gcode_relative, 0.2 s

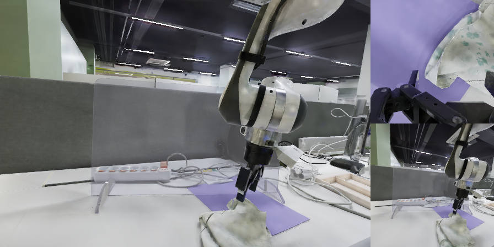R 441 -49 70, 12 7 -99, -44 90 1, 88. Camera 43 345 341, 91 -41 -12, -40 -91 6

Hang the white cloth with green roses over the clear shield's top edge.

G91 G1 X1.3 Y1.0 Z-11.2
